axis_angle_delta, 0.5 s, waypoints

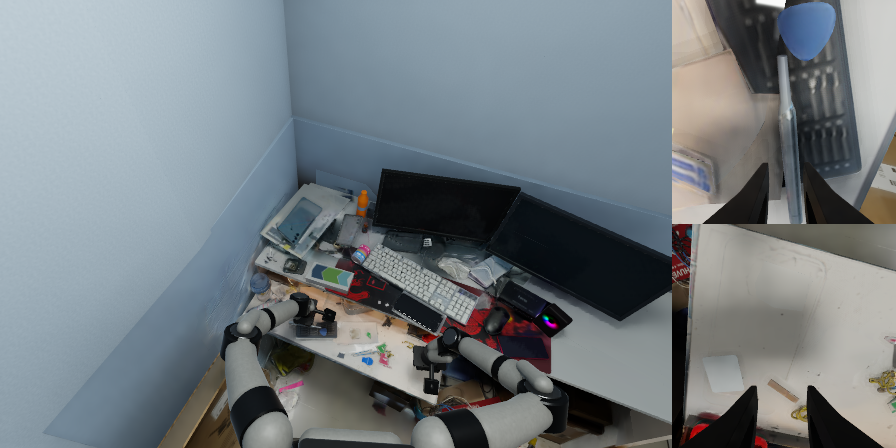R 326 -269 98, 0 -1 -100, 9 100 -1, 26. L 482 147 56, 1 -1 -100, -98 18 -1, 19. Camera -56 48 1259, 65 1 -76, 5 -100 3

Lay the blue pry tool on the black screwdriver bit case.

right position: 0.0 0.0 0.0; gripper: 2.7
left position: -4.6 -8.9 0.4; rotation: 0.01 0.01 -1.00 33.0; gripper: 1.9
